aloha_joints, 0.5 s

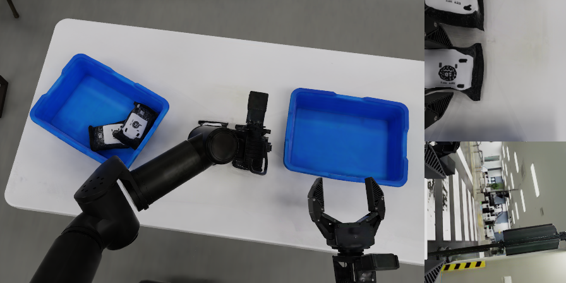R joints 38 0 -9 -128 -15 -7 19, 399 -238 273, 98 17 10, 18 -98 -12, 103. L joints -51 3 -63 -59 101 36 67, 511 -46 24, 33 1 -94, 1 -100 -1, 60. Camera 145 2 1110, 31 5 -95, 14 -99 0
[-0.889, 0.050, -1.095, -1.029, 1.767, 0.635, 1.162, 0.58, 0.656, -0.001, -0.162, -2.233, -0.270, -0.130, 0.327, 1.00]

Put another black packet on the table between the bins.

[-0.890, 0.050, -1.099, -1.029, 1.767, 0.633, 1.161, 0.74, 0.656, -0.001, -0.162, -2.233, -0.270, -0.130, 0.327, 1.00]
